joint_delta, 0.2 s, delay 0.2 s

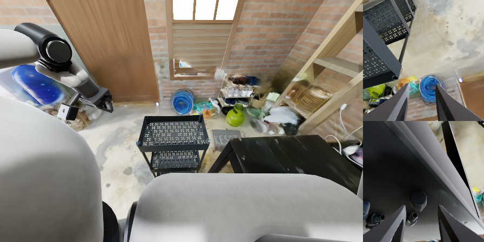R joints -53 99 -121 -129 -88 21 -33, 177 -310 779, 33 -18 -93, 51 86 1, 36. L joints -73 85 -62 -110 -108 -69 19, 404 356 1032, 19 -7 -98, 36 93 0, 31. Torso joints 600. Base. Camera 64 61 1326, 69 -1 -73, 0 -100 2

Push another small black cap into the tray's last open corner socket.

R520471500518506526500502 L500500500500500500500501 B500500500
